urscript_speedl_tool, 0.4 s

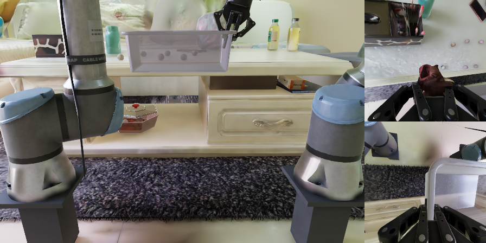R 138 49 841, -23 97 0, -97 -23 -1, 12. L -383 -45 1082, 22 97 11, 98 -22 -3, 54. Camera 121, 0 34 94, 100 1 0

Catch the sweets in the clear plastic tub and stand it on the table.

speedl(in_tool([-0.001, -0.001, -0.002, 0.00, 0.00, 0.00]), a=5) # right
rq_move(255) # right
speedl(in_tool([0.000, 0.000, 0.000, 0.00, 0.00, 0.00]), a=5) # left
rq_move(215) # left
